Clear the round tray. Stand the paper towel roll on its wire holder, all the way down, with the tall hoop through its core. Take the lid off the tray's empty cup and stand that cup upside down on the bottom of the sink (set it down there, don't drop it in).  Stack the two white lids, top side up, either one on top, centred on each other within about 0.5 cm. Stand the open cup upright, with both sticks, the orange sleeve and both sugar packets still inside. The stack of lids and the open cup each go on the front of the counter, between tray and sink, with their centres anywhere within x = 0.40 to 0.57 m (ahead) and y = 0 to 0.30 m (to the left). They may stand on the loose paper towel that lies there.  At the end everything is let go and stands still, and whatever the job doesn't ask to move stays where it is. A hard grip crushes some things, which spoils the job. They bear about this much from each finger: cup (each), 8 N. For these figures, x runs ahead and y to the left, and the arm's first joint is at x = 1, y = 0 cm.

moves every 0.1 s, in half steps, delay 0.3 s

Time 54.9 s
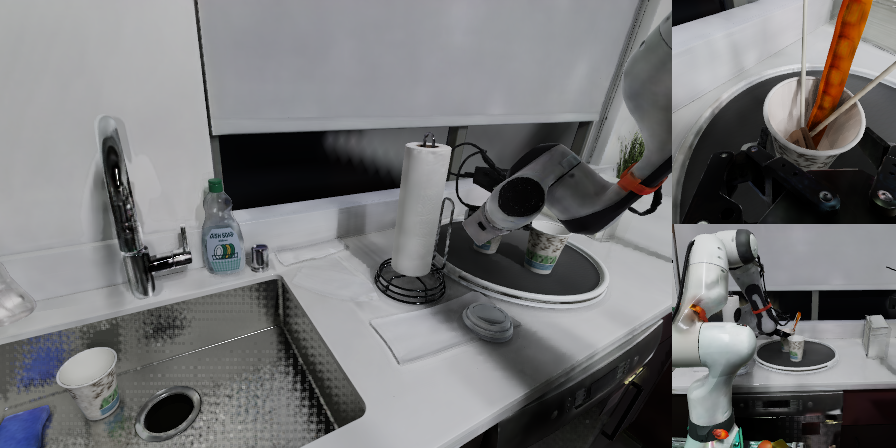C524 R612585455533549581593499462088e617476325

R499490506498500499493
R499464502
R498434499
R498412495
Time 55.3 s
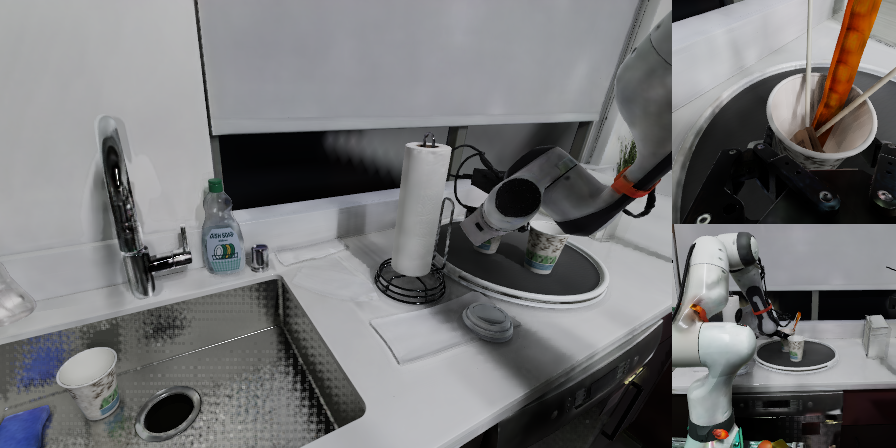C524 R612588456533550580592500462080e617477326

R491396463
R483388432
R471408380
R459430334
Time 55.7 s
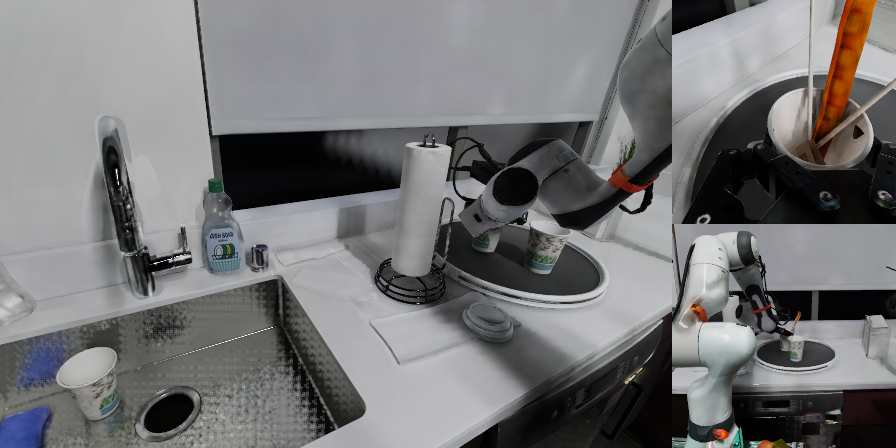C524 R611582459533550580592501461080e618476325

R456446304
R458454290499502493500
R463454285501504494500
R466452287503504495500
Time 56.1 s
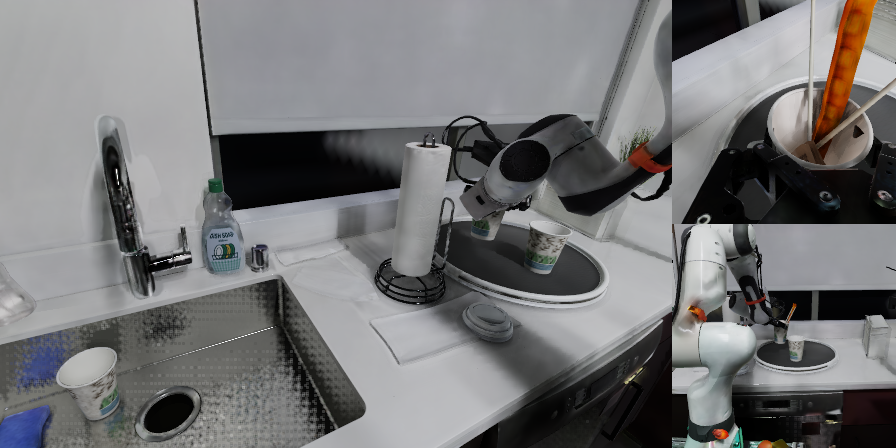C524 R604571449530551581593502464080e620467315

R466454293504504495500
R461456298504504495500
R450464308504504495500
R440470319507504494500
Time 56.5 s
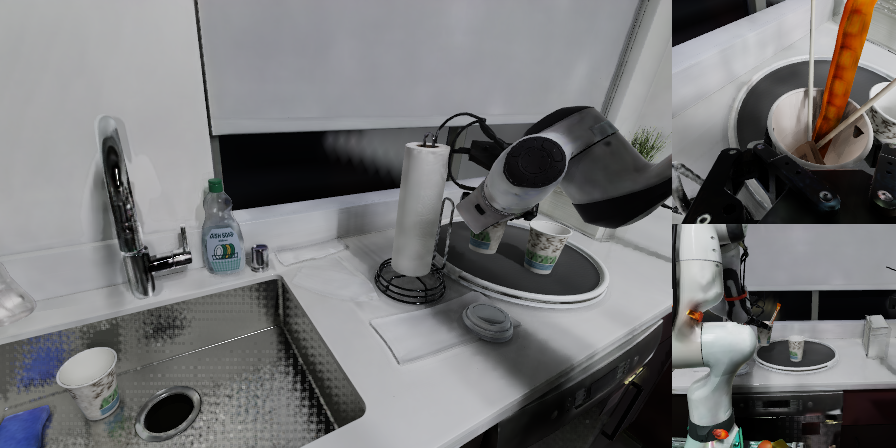C524 R593567424530552580593501464080e623458300

R425480336507504494500
R416488351507504494500
R402498376507504494500
R393506394507504494500
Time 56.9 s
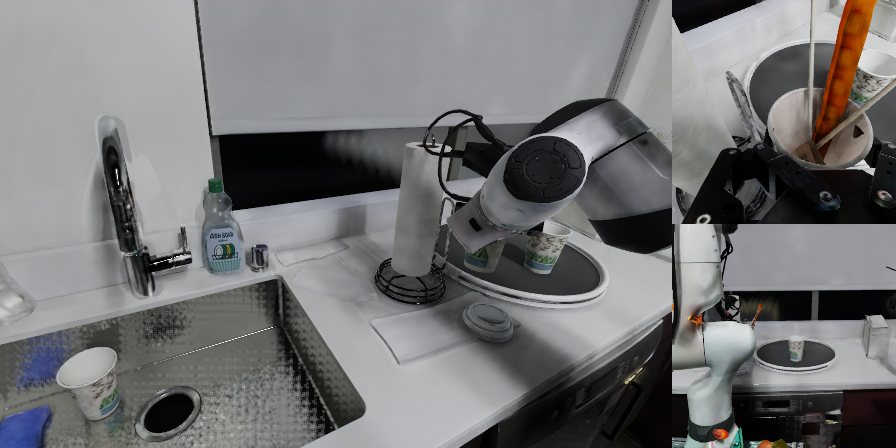C524 R580565400530553579593501464080e626453288

R386518415507506494500
R376526430507506494500
R392548447508506493500
R411566460508506493500
